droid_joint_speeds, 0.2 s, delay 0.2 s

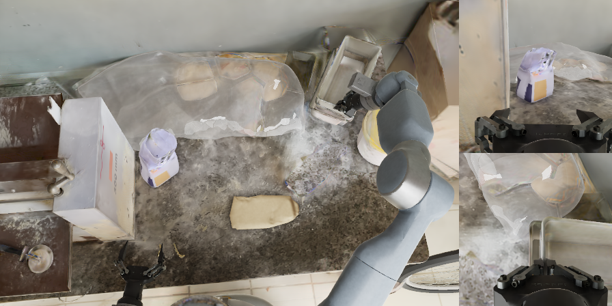R joints 56 56 -141 50 90 4 -49, 680 -430 158, 37 24 -90, 84 -49 21, 5. L joints 123 -81 -36 -134 -9 -6 7, 306 200 105, 95 -17 -24, -17 -99 2, 103. Camera 75 -48 1272, 39 -2 -92, -8 -100 -1

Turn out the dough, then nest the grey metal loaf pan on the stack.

[-0.06, -0.08, 0.18, 0.00, -0.16, -0.06, 0.03, 1.00, 0.00, 0.00, 0.00, 0.00, 0.00, 0.00, 0.00, 0.00]
